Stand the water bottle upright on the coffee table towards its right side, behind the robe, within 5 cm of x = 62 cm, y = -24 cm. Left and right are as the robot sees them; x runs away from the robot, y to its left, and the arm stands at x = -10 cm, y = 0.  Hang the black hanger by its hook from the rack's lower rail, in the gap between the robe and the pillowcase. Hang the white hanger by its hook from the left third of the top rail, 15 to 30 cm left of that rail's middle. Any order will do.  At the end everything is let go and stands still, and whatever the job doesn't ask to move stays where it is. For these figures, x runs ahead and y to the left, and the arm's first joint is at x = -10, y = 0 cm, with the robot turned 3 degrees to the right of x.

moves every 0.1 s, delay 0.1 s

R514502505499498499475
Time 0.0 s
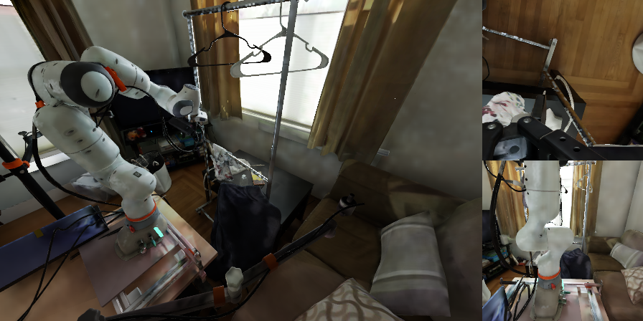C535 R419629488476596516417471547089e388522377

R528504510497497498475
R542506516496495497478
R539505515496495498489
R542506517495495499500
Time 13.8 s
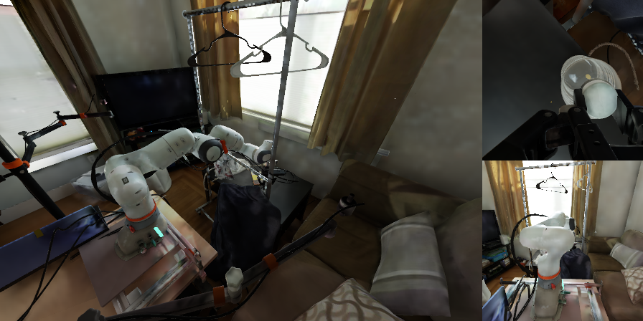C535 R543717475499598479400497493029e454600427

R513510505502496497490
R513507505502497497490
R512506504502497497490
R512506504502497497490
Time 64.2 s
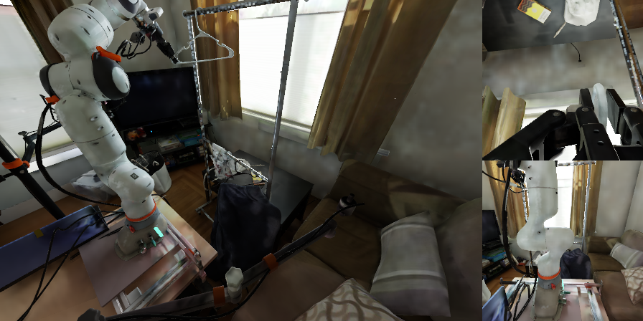C535 R412523517540586531438500579024e386523392

R500500498500500500516
R500500498500500500506
hold
hold
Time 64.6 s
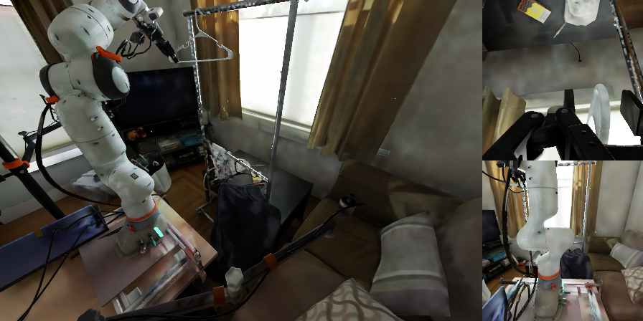C535 R412523517540586531438500579045e386523392

hold
hold
R501502499
R501502499
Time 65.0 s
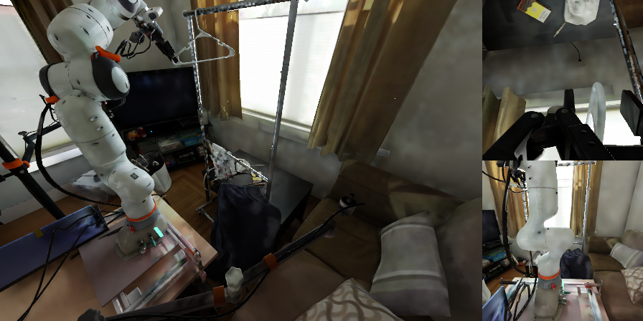C535 R412522517540586532438500579045e385523391

R501502499
R490495491499500501540
R480487483499500500540
R480487483500500501540
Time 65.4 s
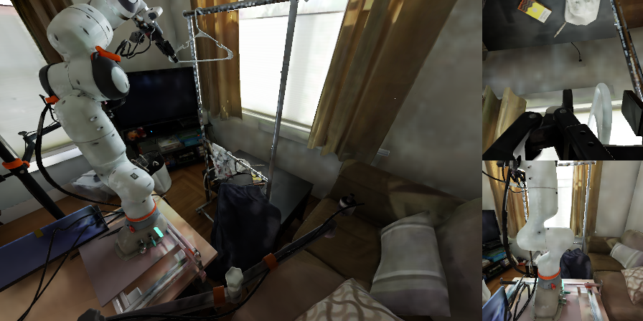C535 R411522515540586531438501579058e385523391

R474483482500499501531
R474483483500500501521
R475484484500500502512
R481488490
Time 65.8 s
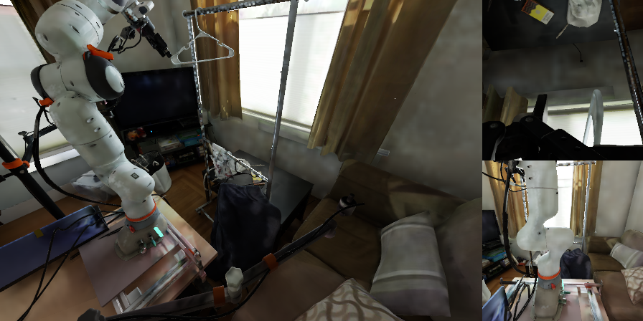C535 R405517509541586531438502578089e383523388

R484489493
R485491494
R485492495
R486492496
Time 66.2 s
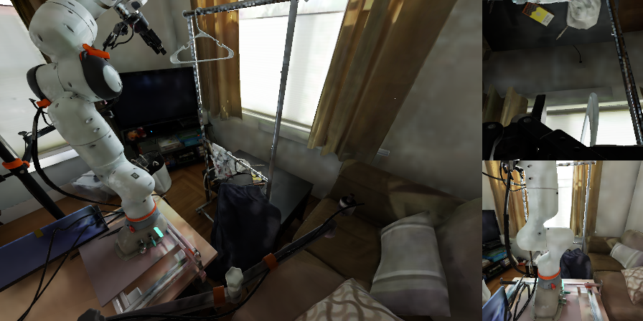C535 R401515506541586531437502578089e382523387

R487492496
R488493496
R489493497
R490493497
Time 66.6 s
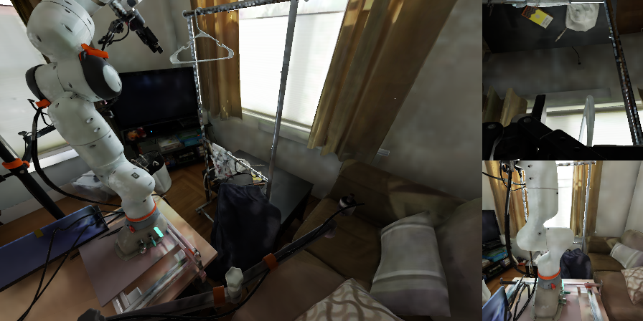C535 R399513505540586531437501578089e382523387

R491494498
R494495499
R495496501
R497497502
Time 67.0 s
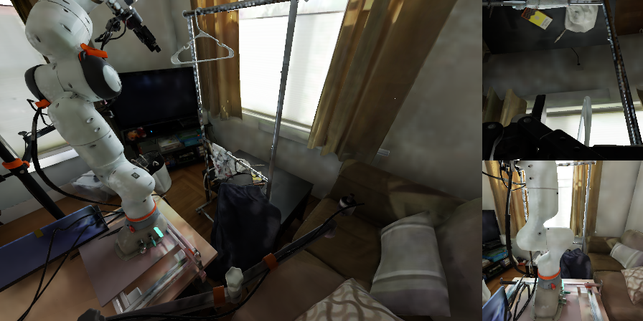C535 R397512504540586531437501578089e381523387

R497497502
R497498502
R497498503
R499499503
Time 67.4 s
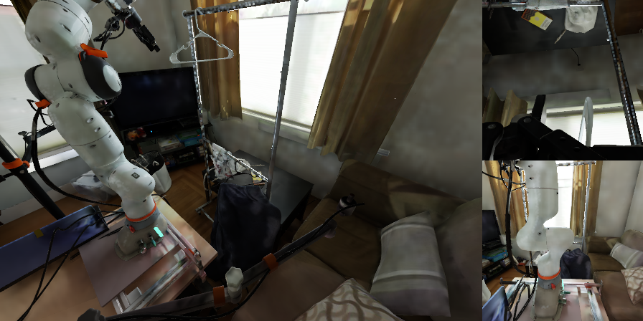C535 R397512503540586531438500578089e381523387

R500499503
R501500503
hold
hold
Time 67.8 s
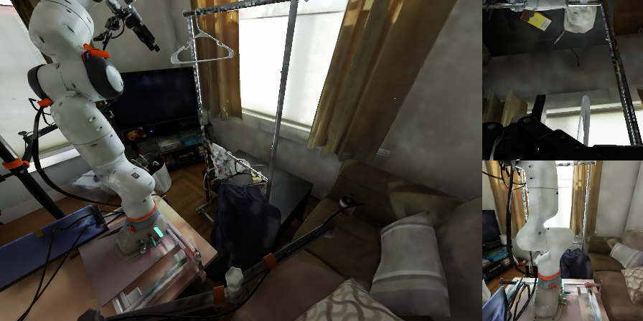C535 R397512505539587531438500579089e382523389

hold
hold
hold
hold
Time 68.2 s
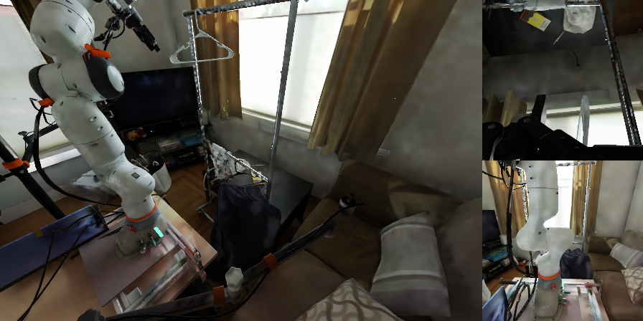C535 R396512505539587531438500578089e382523389

hold
hold
hold
hold
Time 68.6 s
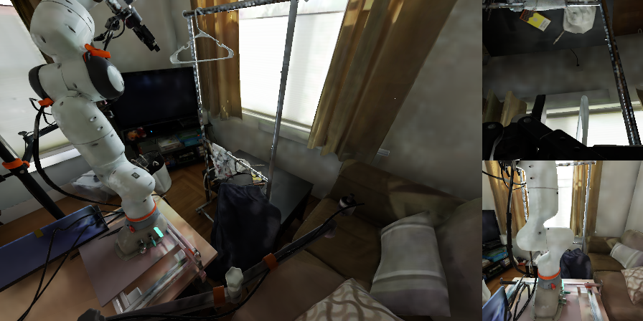C535 R396512505539587531438500578089e382523389

hold
hold
hold
hold
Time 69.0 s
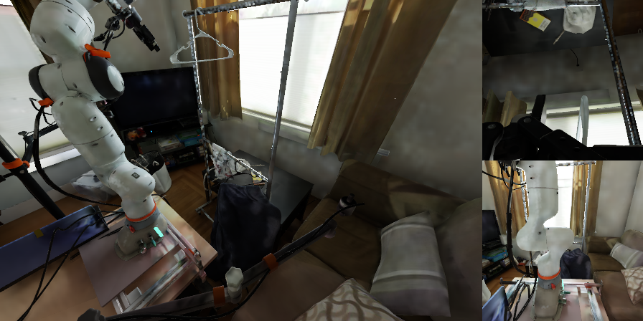C535 R396512505539587531438500578089e382523389

hold
hold
hold
hold
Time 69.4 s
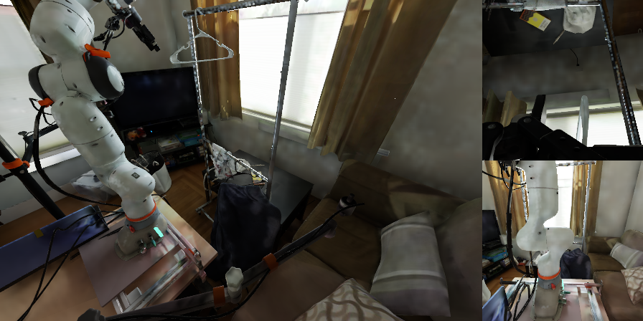C535 R396512505539587531438500578089e382523389

done
